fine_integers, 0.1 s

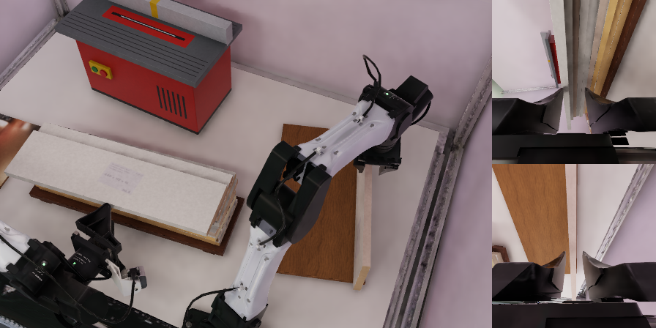R 392 -482 150, 41 5 -91, 18 -98 3, 31. L 108 -21 143, 96 -24 -16, -16 -1 -99, 42. Camera -309 -439 1073, 55 18 -82, 31 -95 0
39215,-48207,14953,-30488,-2796,-6631,3058,10783,-2063,14258,-12317,14956,-13331,4202

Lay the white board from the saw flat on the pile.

39215,-48206,14962,-30485,-2774,-6651,3028,10518,-1812,15926,-11977,14784,-13176,499
